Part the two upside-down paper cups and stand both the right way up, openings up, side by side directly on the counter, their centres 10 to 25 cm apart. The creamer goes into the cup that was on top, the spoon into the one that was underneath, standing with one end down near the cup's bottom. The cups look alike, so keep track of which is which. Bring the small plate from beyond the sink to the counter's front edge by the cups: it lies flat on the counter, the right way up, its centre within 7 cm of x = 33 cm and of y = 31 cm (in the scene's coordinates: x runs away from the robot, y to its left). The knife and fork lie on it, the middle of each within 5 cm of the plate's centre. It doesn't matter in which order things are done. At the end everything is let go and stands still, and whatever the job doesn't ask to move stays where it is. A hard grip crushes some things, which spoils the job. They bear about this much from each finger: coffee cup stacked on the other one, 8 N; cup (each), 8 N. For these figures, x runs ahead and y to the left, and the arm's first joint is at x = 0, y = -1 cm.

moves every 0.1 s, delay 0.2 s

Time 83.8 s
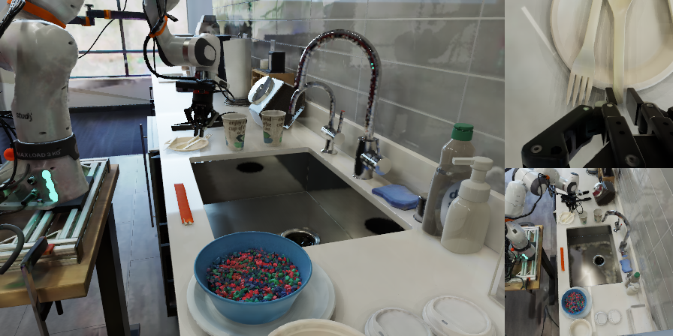C521 R445594571489594468406500533019e412458506

R500498498
R499498498
R499498498
R499498498
R499498498499500501482
R499498498499500501482
R499498498499500501485
R499498498499500500491
R499498498499500501491
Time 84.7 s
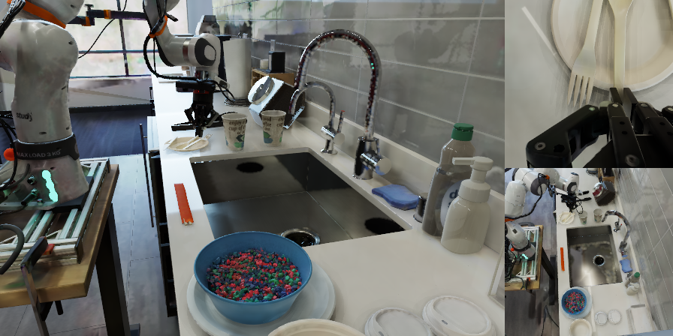C521 R445594571489594468406500533010e412458506

R499498498500500500491
R499498499
hold
hold
hold
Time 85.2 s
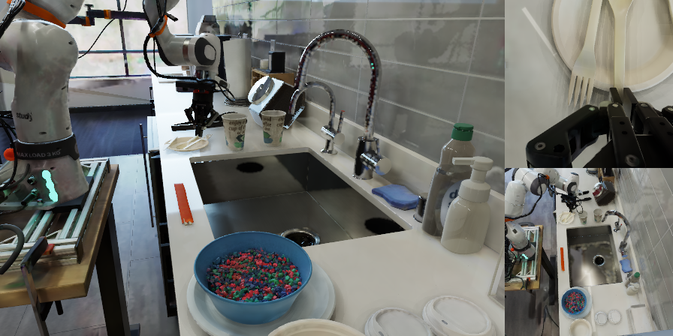C521 R445594571489594468406500534010e412458506

R499501499
R498501499
R499501499
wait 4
R500500501501500502491
R500500501501500504491
R500500501504499510491
R500500502506499516491
R500499503507500521491
R502499504508500523491
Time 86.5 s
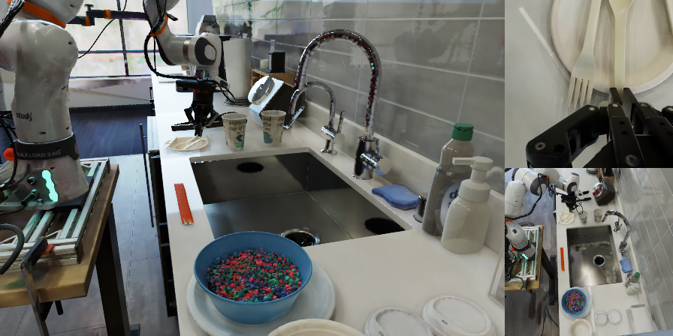C521 R445594570484594470406495533010e413458504

R503498510508501521491
R503498515508503519491
R502493517506503514491
R501488518504502510491
R500480517503500507491
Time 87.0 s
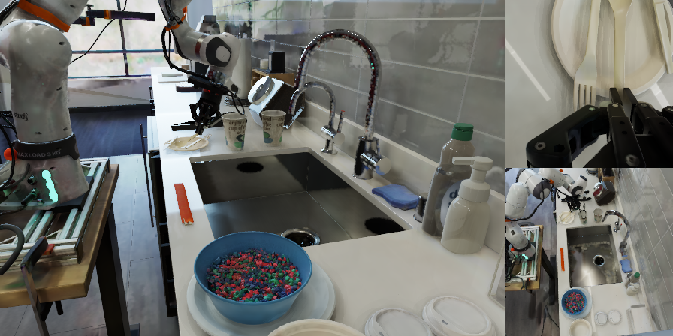C521 R446590569463590478411472535010e419459501

R500474517502500505491
R500476514502500505491
R501479510502500504491
R501486507502500503491
R501492506502500503491
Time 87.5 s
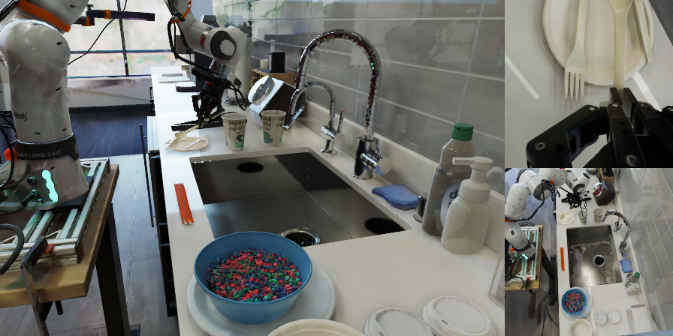C521 R446583573460589479412469535010e420459500

R500496505501500503491
R500498504501500504491
R500499504501500504491
R501499505501500503491
R501500505502500503491
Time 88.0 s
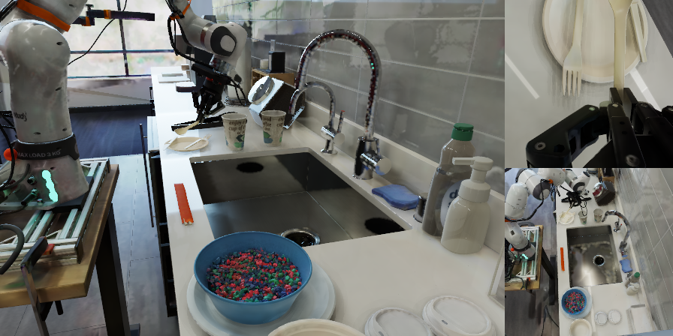C521 R446581573460589479412468535010e420458499

R501501505
R501503504
R501504502
R500504502
R500502501
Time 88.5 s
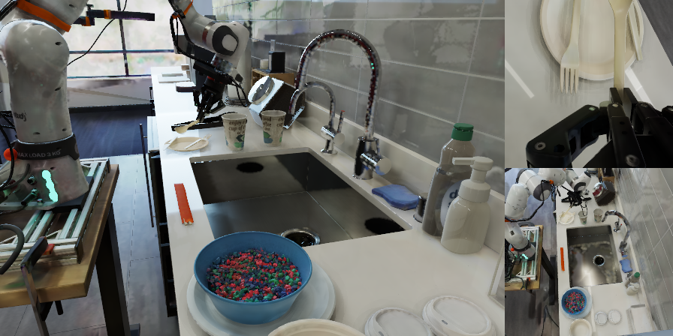C521 R446581574458588481413466534010e421458499

hold
hold
hold
hold
hold
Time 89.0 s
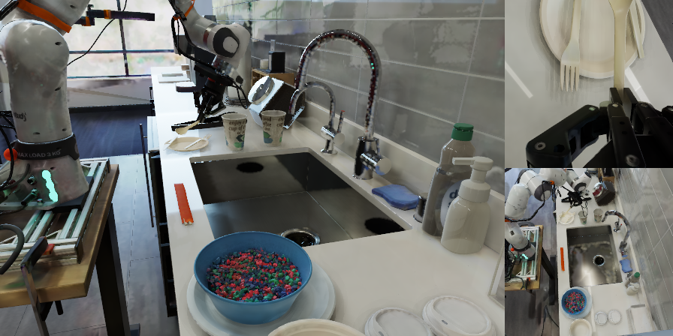C521 R446581574457588481413465534010e421458499

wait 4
R501494499501500499491
R502488500503499498491
R507473500509497496491
R510459500514495494491
R514439497522493490491
R516425493528491488491
R516416485532490485491
R516412478534489484491
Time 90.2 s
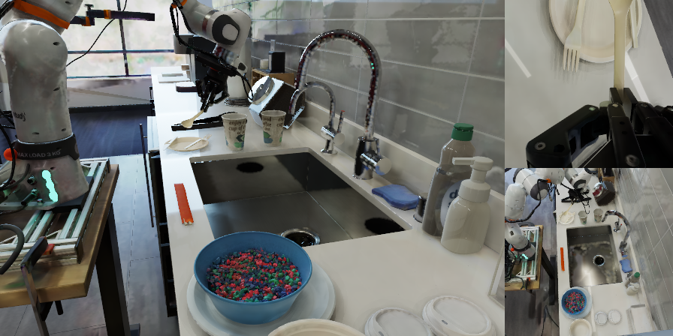C521 R452567578463593495409464521010e415450491

R519421472534489483491
R522432469533490483491
R527451470530491483491
R531467472528492484491
R534481474525492485491
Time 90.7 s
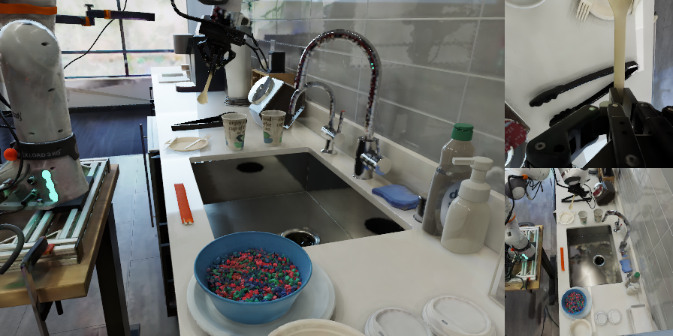C521 R461535573475591533403475494010e400434473

R537489476524493486491
R538498478521494487491
R537503479520494488491
R527518483513496490491
R518531488508498493491
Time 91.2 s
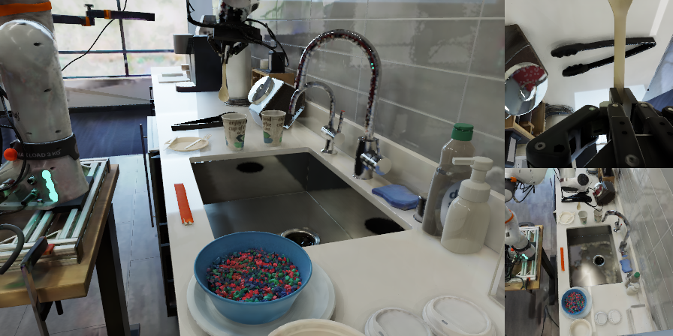C521 R474528565481577561403494478010e396432466

R510542494503500495491
R506548497500501496491
R506550498499501497491
R505549499499501497491
R505548499499501497491
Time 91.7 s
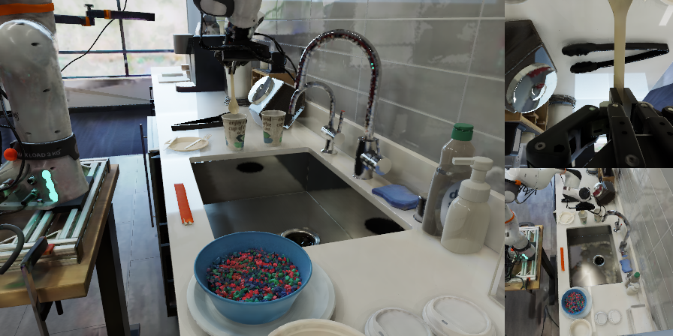C521 R476540563482574564403498476010e400433467

R505547499499502497491
R504541498499502497491
R504536498498501497491
R502530497498501497491
R502527497498501497491
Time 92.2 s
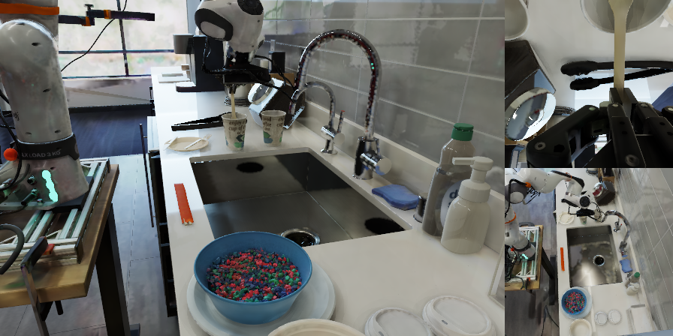C521 R477555563482574565403498476010e407436471

R501523498499502497491
R501521497498502497491
R501516497498501497491
R502512497498501497491
R503508497498501497491
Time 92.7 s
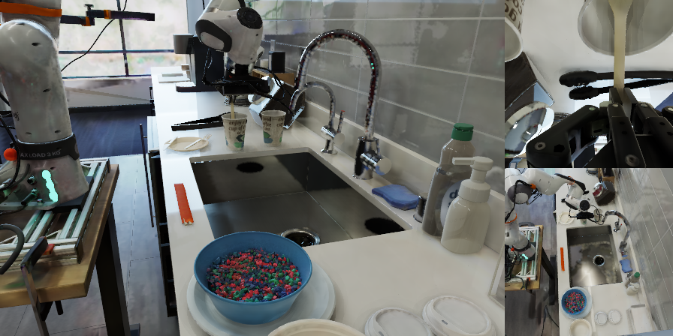C521 R476561563482574565403498476010e410438473

R503507497498501497491
R503507497498502497491
R503507497498502497491
R501506498498501498491
R500504499
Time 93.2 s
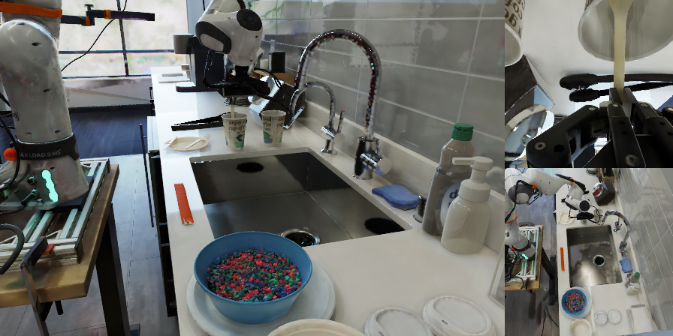C521 R477562562484574565403499477010e411438473

R500502499
hold
hold
hold
hold
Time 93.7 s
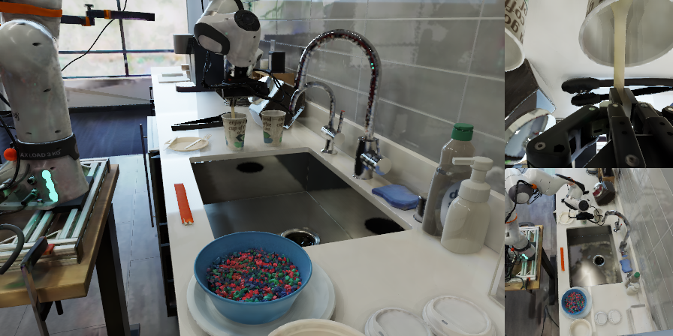C521 R477563562485575564403500477010e411438474

R500500499500500500514
R500500499500500500512
R500500499500500500511
hold
hold
hold
